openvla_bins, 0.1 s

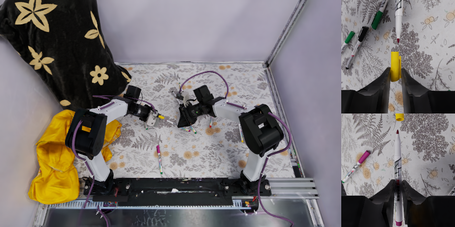R 44 51 1002, -78 30 55, 41 -42 81, 10. L -63 14 1027, 81 29 52, -38 92 6, 13. Camera 972, -2 -50 -87

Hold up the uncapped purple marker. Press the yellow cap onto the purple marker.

128 128 128 128 128 128 0 128 129 128 127 129 129 0
